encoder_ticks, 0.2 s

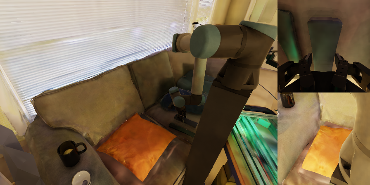R joints -227 14 93 -187 -113 308, 269 -233 59, -40 -15 -90, 15 -98 10, 49. Camera -75 672 907, 59 -60 -55, -72 -70 0
-533,2209,3108,-83,759,5553,49

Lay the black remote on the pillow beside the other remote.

-533,2230,3082,-77,759,5552,9
